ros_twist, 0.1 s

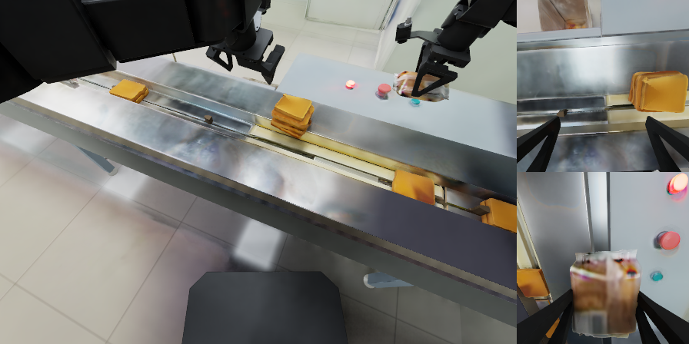R 640 -347 146, 0 5 -100, 90 -43 -2, 65. L 646 43 171, 30 -14 -94, -45 -89 -1, 99. Base. Camera 220 26 458, 51 0 -86, 0 -100 0

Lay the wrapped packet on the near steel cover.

right_twist: {linear: {x: -0.040, y: 0.145, z: 0.015}, angular: {x: 0.00, y: 0.00, z: 0.00}}
right_gripper: {position: 0.063}
left_twist: {linear: {x: 0.014, y: -0.008, z: 0.075}, angular: {x: 0.02, y: -0.16, z: -0.06}}
left_gripper: {position: 0.100}
cmd_vel: {linear: {x: 0.000, y: 0.000}, angular: {z: 0.00}}
